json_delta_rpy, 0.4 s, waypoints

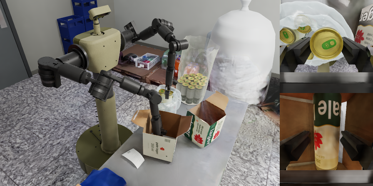R 595 -169 46, 30 -16 -94, 28 -93 25, 62. L 485 112 230, 0 0 -100, 31 -95 0, 55. Camera 935 -886 982, -46 68 -56, 83 56 0

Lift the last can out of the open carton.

{"right": {"position": {"x": -0.1, "y": 1.6, "z": -9.3}, "rotation": {"roll": 0.0, "pitch": 0.0, "yaw": 0.5}, "grip": 0.82}, "left": {"position": {"x": 3.2, "y": -2.0, "z": -24.7}, "rotation": {"roll": 0.2, "pitch": -0.3, "yaw": 0.2}, "grip": 0.53}}
